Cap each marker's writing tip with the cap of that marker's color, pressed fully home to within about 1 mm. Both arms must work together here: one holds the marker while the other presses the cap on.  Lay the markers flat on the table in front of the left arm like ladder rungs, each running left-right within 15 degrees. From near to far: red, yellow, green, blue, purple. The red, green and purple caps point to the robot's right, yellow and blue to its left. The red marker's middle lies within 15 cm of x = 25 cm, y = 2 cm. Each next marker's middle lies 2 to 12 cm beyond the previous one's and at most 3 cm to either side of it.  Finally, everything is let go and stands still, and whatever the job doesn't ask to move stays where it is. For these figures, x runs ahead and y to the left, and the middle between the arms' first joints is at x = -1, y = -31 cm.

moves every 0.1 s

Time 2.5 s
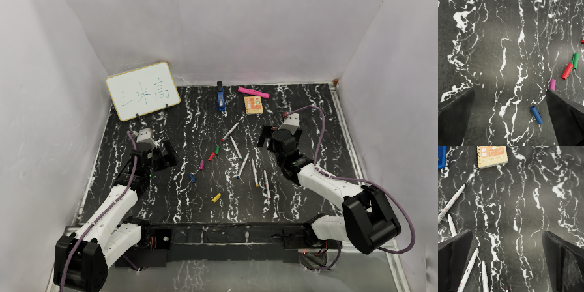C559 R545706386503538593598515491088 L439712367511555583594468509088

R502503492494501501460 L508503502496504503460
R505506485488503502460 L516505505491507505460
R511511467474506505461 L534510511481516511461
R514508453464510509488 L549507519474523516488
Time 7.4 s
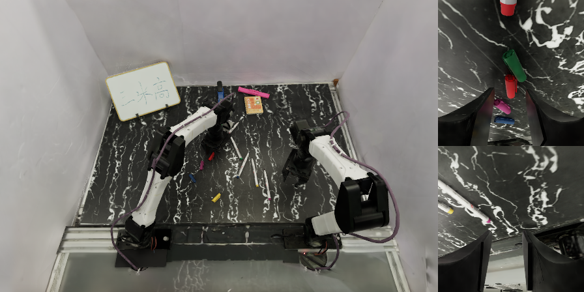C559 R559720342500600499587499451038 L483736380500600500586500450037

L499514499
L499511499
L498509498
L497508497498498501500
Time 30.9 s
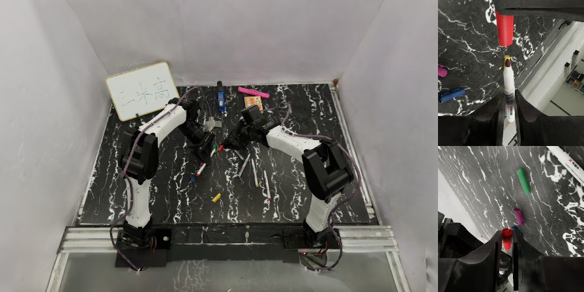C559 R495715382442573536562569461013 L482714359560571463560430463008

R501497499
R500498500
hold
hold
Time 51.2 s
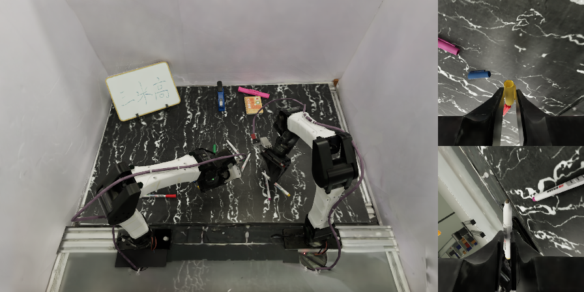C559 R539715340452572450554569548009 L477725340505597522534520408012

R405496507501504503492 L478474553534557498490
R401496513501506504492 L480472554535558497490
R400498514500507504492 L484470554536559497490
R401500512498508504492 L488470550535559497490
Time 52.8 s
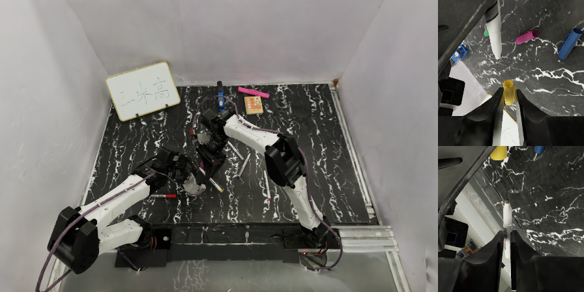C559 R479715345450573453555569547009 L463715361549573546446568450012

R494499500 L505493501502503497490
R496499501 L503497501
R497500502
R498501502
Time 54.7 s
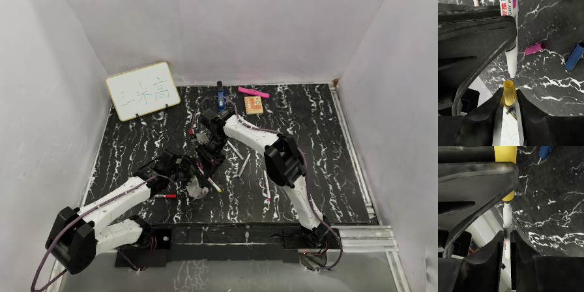C559 R478714345448571453554570547009 L468714359553571545445570454012

L495505498500497500490
L496504498
L497503499
hold
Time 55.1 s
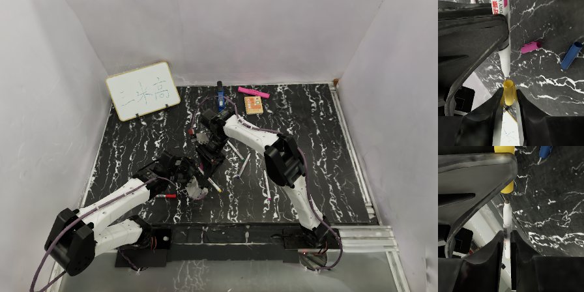C559 R478714345448571453554570547009 L467714359552572547446570453012

hold
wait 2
L504500497500501500490
L507500495500503501490
L509500493500504501490
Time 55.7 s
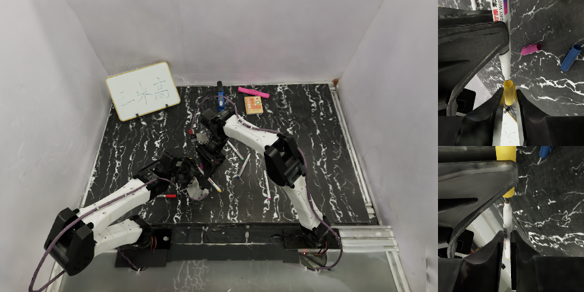C559 R478714345448571453554570547009 L468715358553571546446570454012

L510500493500504500490
L508500491500500500490
L507499489499496500490
L503500492499495500490
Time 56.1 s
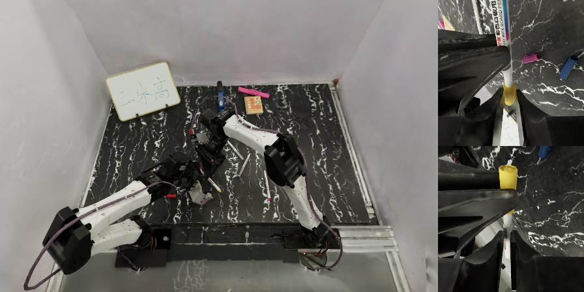C559 R478714345448571453554570547009 L472714354554571545445570455012

L500500497499495500490
L497500501500496500490
L497500501
L498500501
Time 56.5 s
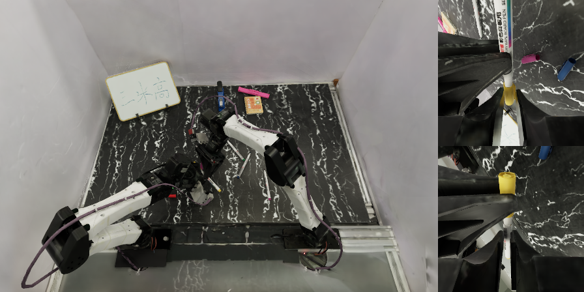C559 R478714345448571453553570547009 L472714354552571546446570453012

L498500501
hold
R497500504502500501492 L506501493499502500490
R494500509504500503492 L514501485497504499490
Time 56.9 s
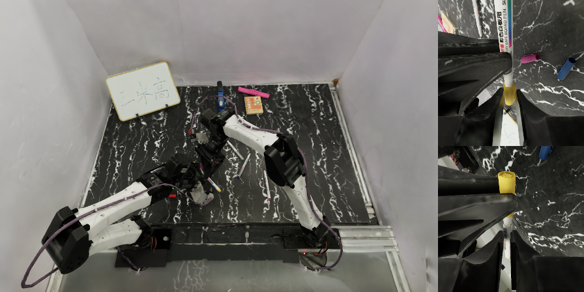C559 R478714345448571453553570547009 L472714353552571546446570453012

R490499518508500507492 L522502477495508497490
R486498524512499510492 L525502473494510495490
R480496532514502512492 L529502469490512493490
R475494541516505514492 L533502465488515491490
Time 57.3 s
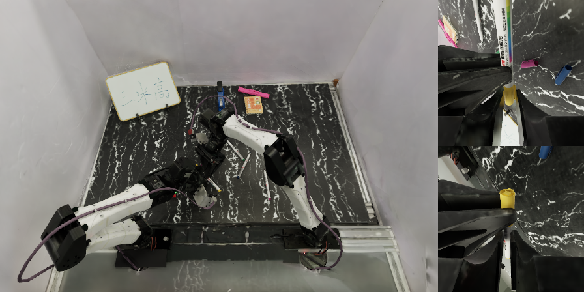C559 R478714345448572453554570547009 L474714351552571547446570453012

R472493546519504517492 L534502463489520491490
R469492551522503520492 L537502460490525492490
R469492552523503520492 L536501461489524491490
R469492551523503520492 L536501461488523491490
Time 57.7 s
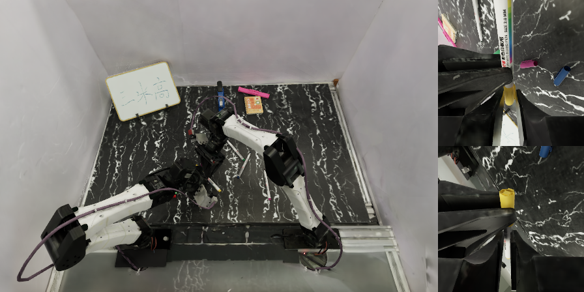C559 R478714345449571452554570546009 L474714351552571547447570452012

R470492551523503520492 L536502461488523490490
R470492551523503520492 L536501461488523491490
R470492551523503520492 L536501461488523491490
R470492551523503520492 L536501461488523491490
R470492551523503520492 L536501461488523491490
R470492551523503520492 L536501461488523491490
R470492551523503520492 L536501461488523491490
R470492551523503520492 L536501461488523491490
R478494538517502515492 L526501472491517493490
R486496524511501510492 L516500482495512496490
R494498511505501505492 L507500492498506499490
R501500498500500500492 L498500502501501501490
R501501499500500500522 L498500502
R501501500500500500522
R501501500500500500520
R500499498 L503499500
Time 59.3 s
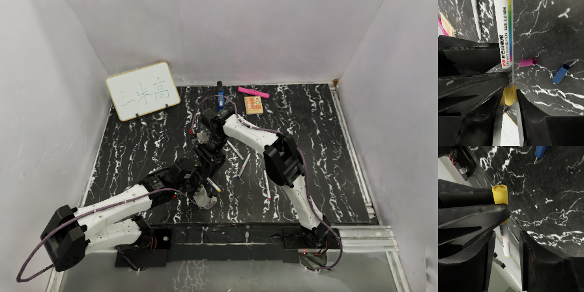C559 R479715346449572453555569547030 L473715351551572548447570452012

R500499498 L503500500
R500499498 L503500500
R499499498 L503500500
R501497499 L503500500
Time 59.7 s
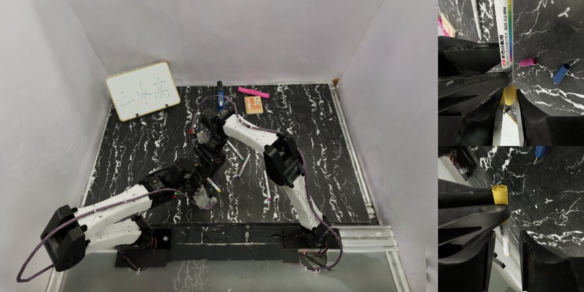C559 R479715346449572453555569547030 L473714351551572548446570452012

R502496500 L502500500
R511487508499502500507 L500500500498500500490
R520478514500503499506 L497501500497498500490
R531480523501513491505 L478507499490490504490
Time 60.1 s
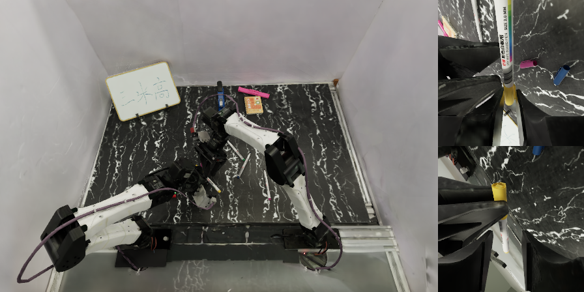C559 R480713348448572454556569545036 L474715351552572546446570453012

R541485528502522484500 L458512499483482508490
R549499527503533475500 L433518498474471512490
R553506525505541468500 L419519495468464514490
R552511526507545465500 L411523490463461516490
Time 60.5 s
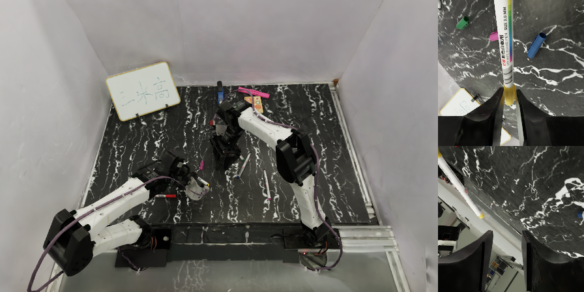C559 R493714354455583467580554525036 L456719354534584542456554428012

R549515532509548464500 L408527484460460517490
R550520535510549463500 L410528479459462517490
R553522536509551461500 L414525477460463516490
R552520533509548463500 L432522477467471513490
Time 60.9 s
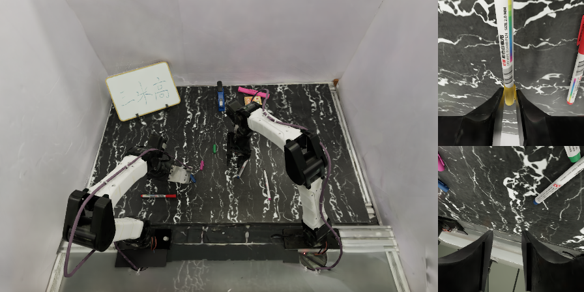C559 R505721362475596486597523488036 L429729353509598517486518403012

R550516530509545465500 L449519479474478511490
R541511522508534473500 L470516482483487509490
R533506515506525479500 L483513486490493507490
R525503507504515486500 L489508491494495506490
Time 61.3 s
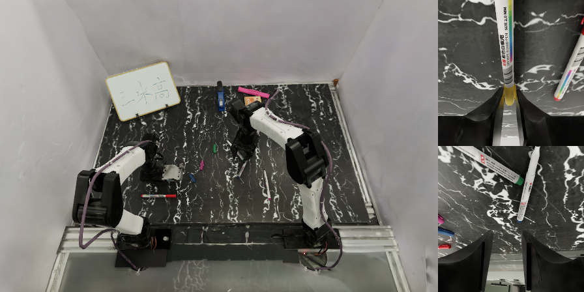C559 R512724369492600497592506460036 L421735350504600502497502400012

R520502502502509489500 L491506492496496505490
R518501500501506491500 L491506490495496505490
R517500499501504492500 L491505487495496505490
R517500499500503493500 L490504486494496505528
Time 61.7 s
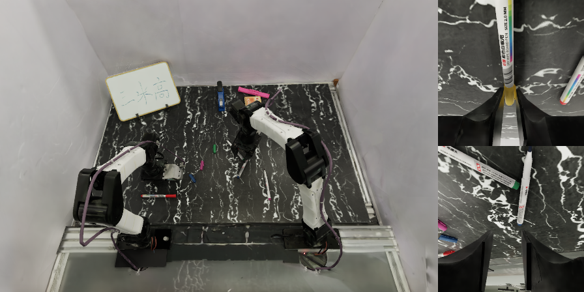C559 R513724369495600499590504456036 L421737352504600504497504400013

R516500498500502493500 L490503486494496505528
R515500498500502494500 L490502486494496505526
R511499498500501495500 L491502486494496505500
R506498498 L492501486494497505500
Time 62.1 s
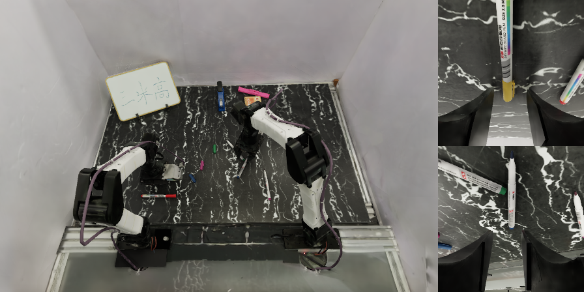C559 R517725369501600498589498454036 L420737351502600503499503400039

R502496500 L494501487495498504500
R499496500 L496501489496499502500
R498496501 L498499493497499501500
R498496501 L500496497
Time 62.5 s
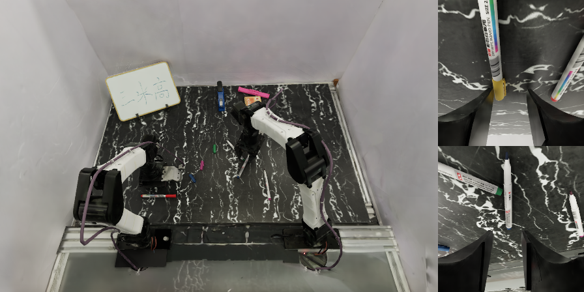C559 R517725369502600498589497454036 L419737348499600499501499400039

R498496501 L501485500
R498497501 L502474502
R498499501 L516466507502510499500
L530461513505518499500
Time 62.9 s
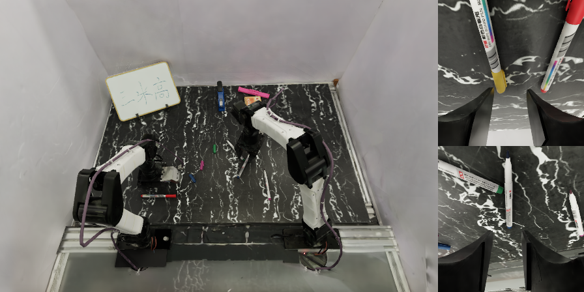C559 R517725369502600499589498454036 L419733346498600495499495400039

L554469515505534498500
L573479513504546498500
L583487513503554498500
L587491516502557497500
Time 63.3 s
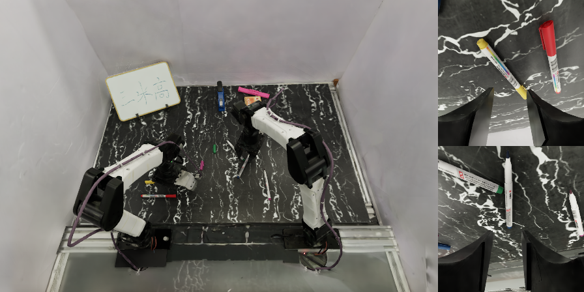C559 R517725369502600499589498454036 L440729348497600497458496409039

L580493517502552497500
L574493517502548496500
L553492514503535496500
L537492512503525496500
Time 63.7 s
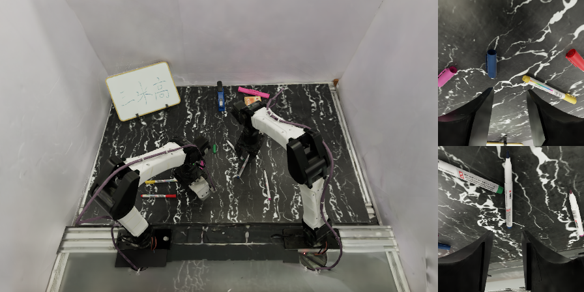C559 R517725369502600499589498454036 L458729350496600497425495434039

L522492509503515496500
L517491509503510496500
L516491509503508496500
L515491508503507496500
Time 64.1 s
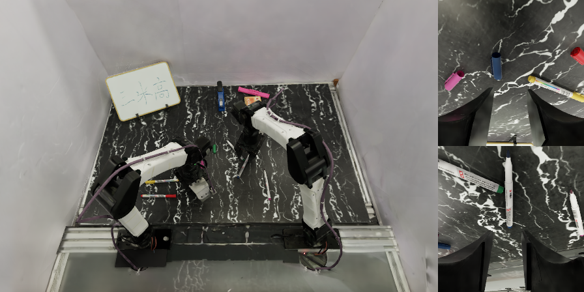C559 R517725369501600498589498454036 L459729351496600497422495438039

L515492508503506496500
L514492507503506496500
L513493506502505496500
L509496504501503497500
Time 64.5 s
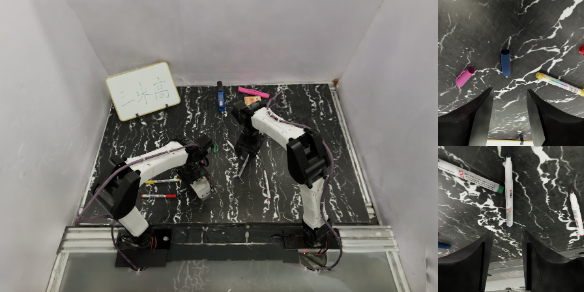C559 R517725369501600498589498454036 L461727353498600500419498442039

L505498502
L503500500
L502501498
L501501498
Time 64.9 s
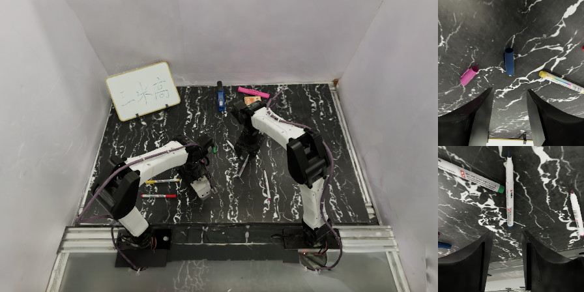C559 R517724369501600499589498454036 L462727353499600500418499443039

hold
hold
hold
hold
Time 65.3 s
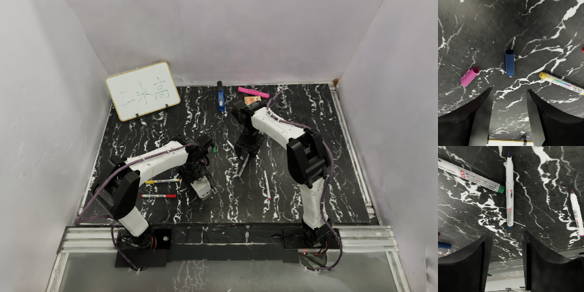C559 R517724369501600499589498454036 L463727353499600499418499443039

hold
R500513498 L503510497
R501525496 L506519494
R501535496 L505525494
R503541493 L502529495
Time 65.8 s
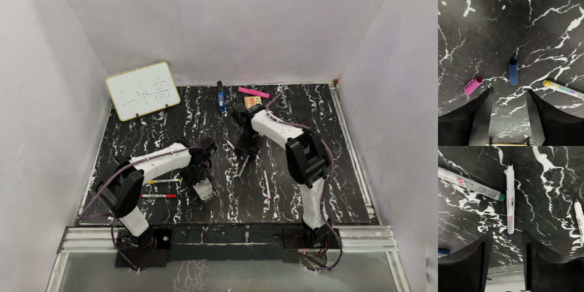C559 R517729369500600500589500454036 L464731351499600499417498444039

R502534496 L498526497
R501530497 L498521499
R503527496 L499517500
R503525494497501498500 L498515499
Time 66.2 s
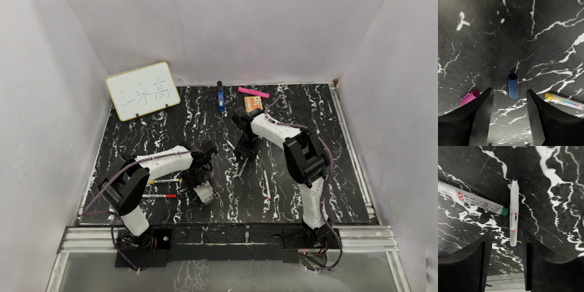C559 R516734370499600502589502454036 L465736352499600499417499444039

R505521492497501498500 L498512498
R505518491496501498500 L497510497
R506516490496501498500 L496507497
R505514490496501498500 L496507497
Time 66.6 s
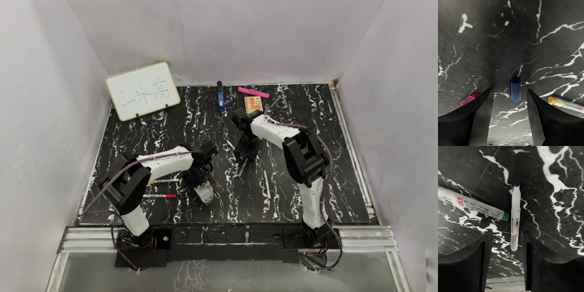C559 R516735370498600503589503454036 L465737352500600500417500444039

R505514490496500497500 L496507496
R505514489496500497500 L495507496
R505512491496501497500 L496506496
R504509494497501498500 L497504498
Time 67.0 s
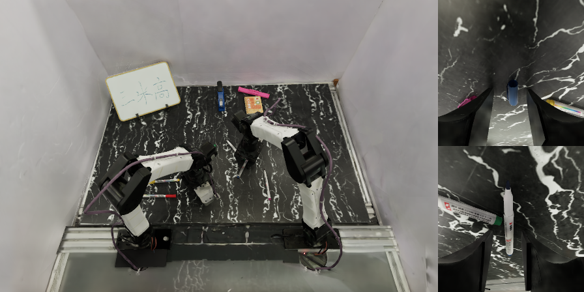C559 R517737369500600501589501454036 L464738351499600499418499443039

R502505498 L498503498
R501503499 L498503499
R501503499 L498503499
R501503498499500499464 L498503499500501501460
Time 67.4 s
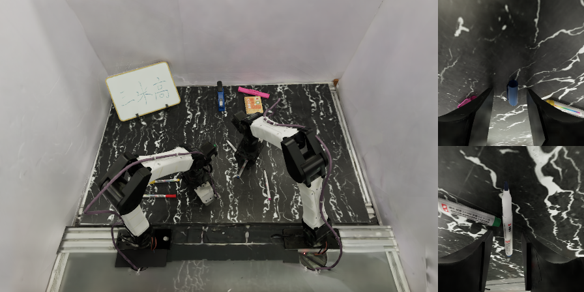C559 R517738368500600500589500454030 L465738351500600500418499442033

R501503498499500499464 L498503499500501501460
R500503499499500500477 L497503498499501501473
R501503500500501499492 L499502499500501500488
R501502500500501499492 L499502499500501500488
R500502499499500499492 L499502499500501500488
R501502500 L499502499
R501502500 L499502499
R501502500 L499503499
R501502500 L499502499
R501496500 L499496499
R500490500 L499490499
R499476498499499500492 L499476500501501499490
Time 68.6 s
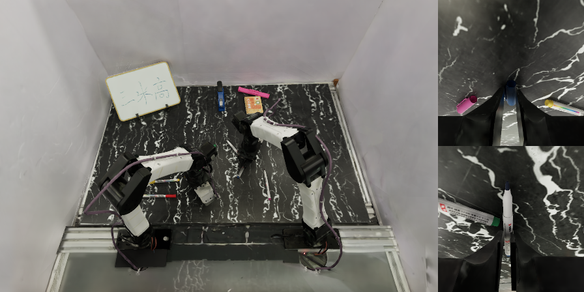C559 R517738368500600499589500454009 L464738351499600500419499442012

R498462497499497501492 L498461501502501498490
R487455491499488509492 L498450510510499488490
R476452483500479516492 L500443520518498478490
R465455470499466525492 L497447528526496467490
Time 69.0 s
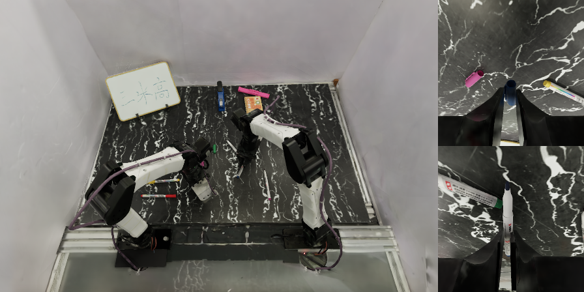C559 R515732365496600495592502461009 L463727353510599509421513440012

R455454463499458532492 L493456533531495462490
R451457458499452537492 L499465533532496461490
R450463457498450539492 L509464535534498462490
R450466457498449541492 L521465527529500470490
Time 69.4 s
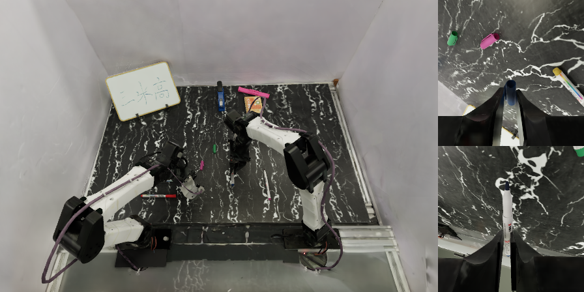C559 R502725354472594483596529499009 L458721357538586534437551441012

R449465457498448542492 L525467519523502477490
R449466462498451542492 L523471514516502485490
R447467468499453541492 L518477510511501490490
R454472482499464533492 L512481508508500493490
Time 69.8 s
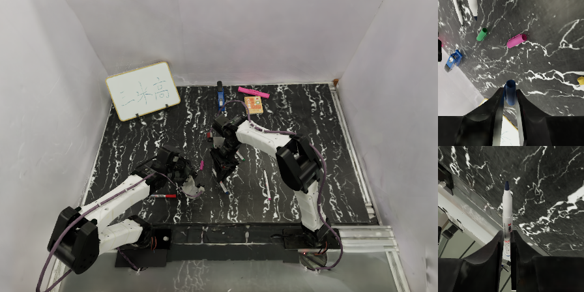C559 R488720343454581463573558536009 L463717359548576543443564449012

R463475492499474525492 L508484508507500495490
R477478499499484517492 L505485508506500496490
R487479501499491512492 L504486507506500496490
R494481499499494508492 L504486507506500496490
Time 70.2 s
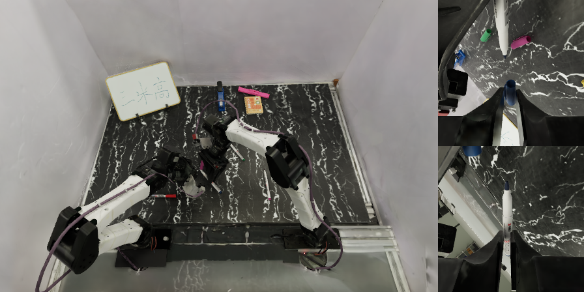C559 R481719343451575455559566546009 L464716360550575544444566450012

R496482498499496507492 L504487506505500496490
R495483499499497507492 L503491505504500497490
R495484499499497506492 L501496503
R495484500499498506492 L500499501
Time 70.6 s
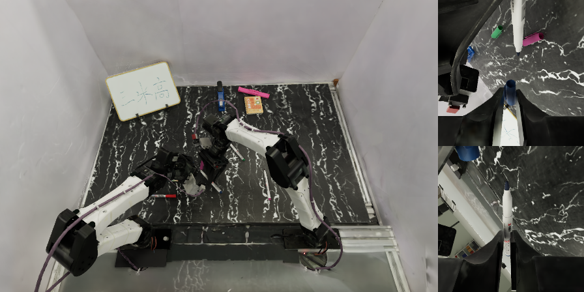C559 R481717342451574454557568546009 L465713361552571547446570453012

R495486500500498506492
R497491500500499504492
R500495500
R500496501
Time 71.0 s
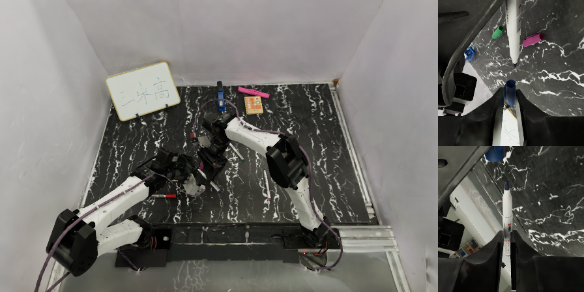C559 R480715342449571452554570547009 L465714361552571547446570453012

R500497501
R500497502
R500497502
R500497502
R500498502
R500498501
R500498501
hold
hold
R500498500
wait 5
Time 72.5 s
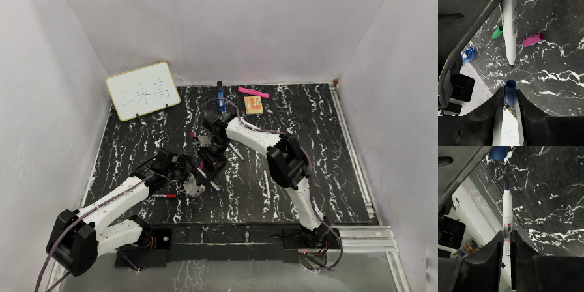C559 R480715342448571452554570547009 L465714361552571547446570453012

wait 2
R500502500
R500502500
R500502500 L503501497
R500502500 L505501494
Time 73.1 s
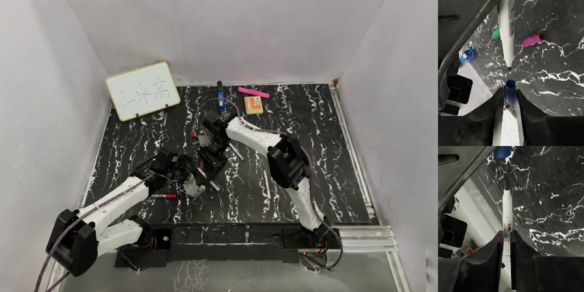C559 R480714342448571453553570547009 L465714361552571547446570453012

R500502500 L507501493
R500502500 L508501492
R500502500 L504501496
R500502500 L501500499500497501490
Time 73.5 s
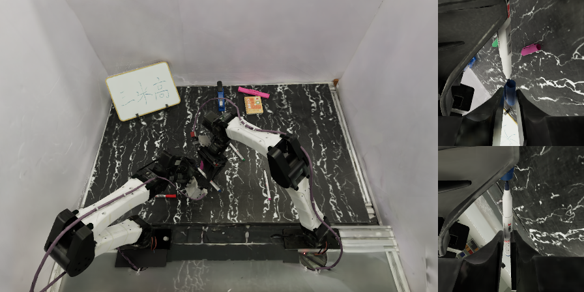C559 R480714342448571453554570547009 L467714358554572545446570454012

R500502500 L499499502501497501490
L499499503501497501490
L499498502
L499498502
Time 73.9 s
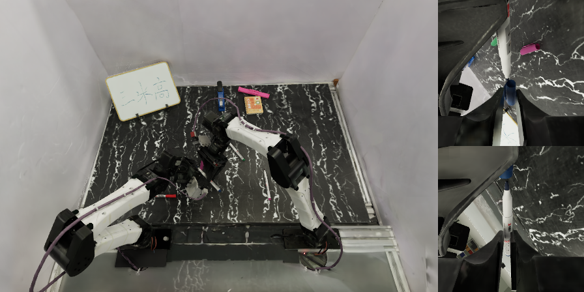C559 R480714342448571453554570547009 L467714358553572545446570452012

L499498502
L500498502
L500498502
L501498501
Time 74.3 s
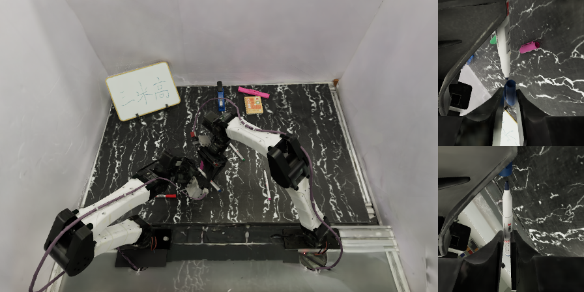C559 R480714342448571453554570547009 L467715358551572546446569452012

L501498501
L501498501
L501498501
L501498501
L501498501
L502498501
L501498501
L501498501
L501498501
L501498501
L501498501
L501498501
L501498501
L501498501
L501498501
L502498501
L502499501
L502500501
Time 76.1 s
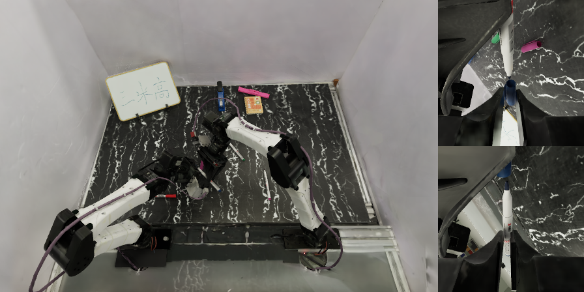C559 R480714342448571453554570547009 L467714358551572547446570452012

L502501500
L502500500
L502499500
L502499500
L502500500
hold
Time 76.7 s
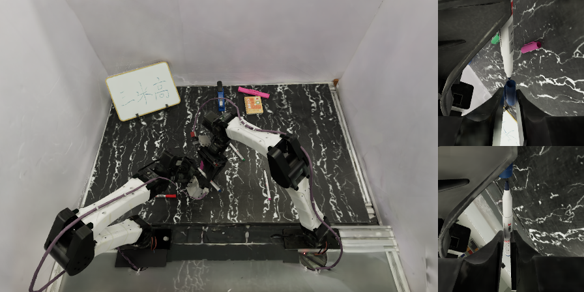C559 R480714342448571453554570547009 L467714358551572547446569452012

hold
hold
hold
hold
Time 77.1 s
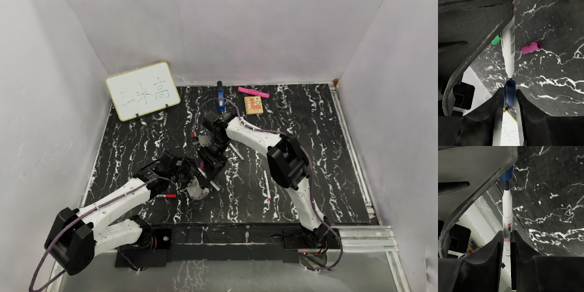C559 R480714342448571453554570547009 L467714358552572547446570452012

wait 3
L501500498
L503501497500501500490
L506501495500503500490
L507501494500503501490
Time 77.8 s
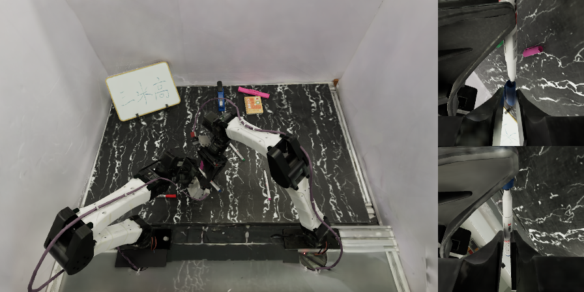C559 R480714342448571453554570547009 L469714357553572546446570454012

L508501491500500501490
L508502489500497501490
L504501492500496500490
L500500497501496500490
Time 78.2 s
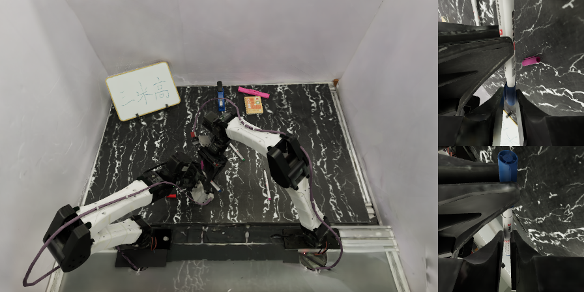C559 R481715342449572453554570547009 L473714354553572544445569453012

L496499501501496500490
L495499502501497500490
L496499502
L496499502
